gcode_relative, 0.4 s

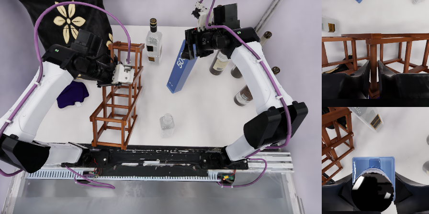R 402 -133 244, 48 53 -69, 49 -82 -29, 60. L 281 140 219, 11 -58 -81, -97 10 -21, 12. Camera -32 -23 830, 33 0 -94, 1 -100 0

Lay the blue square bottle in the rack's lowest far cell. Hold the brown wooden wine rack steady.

T1 G91 G1 X-11.9 Y-28.7 Z-14.0 A13.7 B10.1 C-11.7 S18.6
T2 G91 G1 X0.1 Y0.7 Z0.6 A0.0 B0.0 C0.0 S0.0
